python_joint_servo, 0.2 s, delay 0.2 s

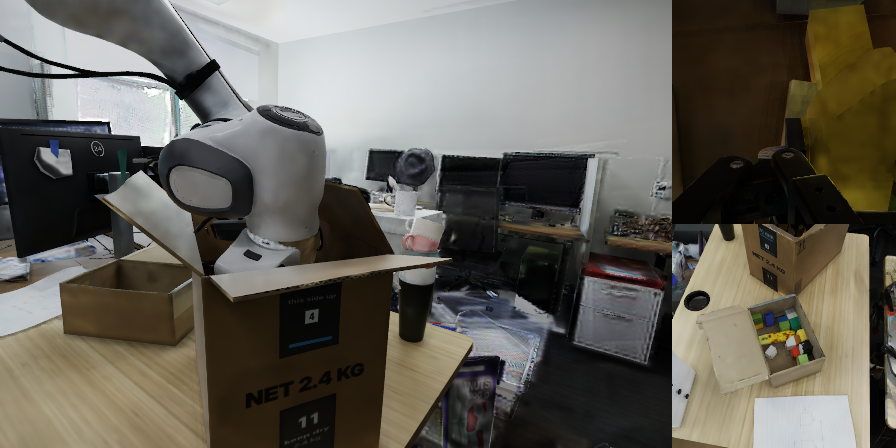R joints -24 17 -8 -129 37 143 63, 479 -249 89, 19 24 -95, 83 -56 2, 44. Camera 136 -593 382, 80 57 -20, 59 -81 5
arm.servo_j([-0.424, 0.295, -0.135, -2.259, 0.644, 2.495, 1.102])
arm.gripper.move(0.044)

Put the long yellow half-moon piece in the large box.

arm.servo_j([-0.422, 0.285, -0.136, -2.269, 0.644, 2.497, 1.109])
arm.gripper.move(0.058)
